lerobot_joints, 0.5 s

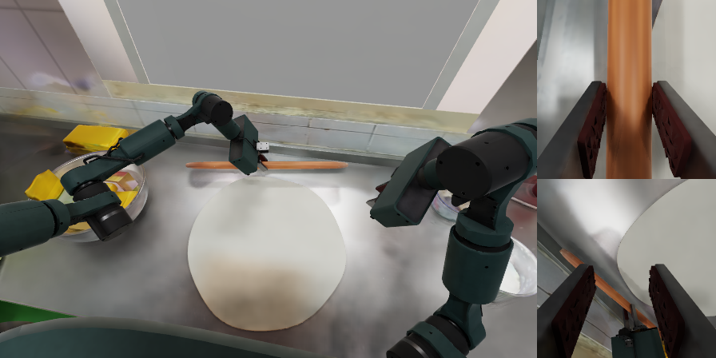R joints 146 -123 66 98 -7 -130 -29, 503 -150 216, 38 21 -90, -85 47 -25, 30. L joints -142 -93 135 -61 -42 71 42, 690 132 65, 21 -44 -88, -97 -19 -14, 24. Base. Head 10 50. Camera 158 11 648, 63 12 -77, 18 -98 -1
{"right_j1.pos": 146.3, "right_j2.pos": -123.3, "right_j3.pos": 66.1, "right_j4.pos": 98.0, "right_j5.pos": -6.6, "right_j6.pos": -130.1, "right_j7.pos": -29.0, "right_grip.pos": 35, "left_j1.pos": -141.6, "left_j2.pos": -92.5, "left_j3.pos": 135.4, "left_j4.pos": -61.5, "left_j5.pos": -41.6, "left_j6.pos": 71.0, "left_j7.pos": 41.7, "left_grip.pos": 27, "forward.pos": 0.0, "left.pos": 0.0, "turn_left.pos": 0.0, "pan.pos": 10.1, "tilt.pos": 50.0}

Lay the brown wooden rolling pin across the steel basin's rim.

{"right_j1.pos": 146.3, "right_j2.pos": -123.3, "right_j3.pos": 66.1, "right_j4.pos": 98.0, "right_j5.pos": -6.6, "right_j6.pos": -130.1, "right_j7.pos": -29.0, "right_grip.pos": 35, "left_j1.pos": -142.9, "left_j2.pos": -80.9, "left_j3.pos": 132.0, "left_j4.pos": -85.8, "left_j5.pos": -50.9, "left_j6.pos": 88.5, "left_j7.pos": 39.2, "left_grip.pos": 10, "forward.pos": 0.0, "left.pos": 0.0, "turn_left.pos": 0.0, "pan.pos": 10.0, "tilt.pos": 49.9}
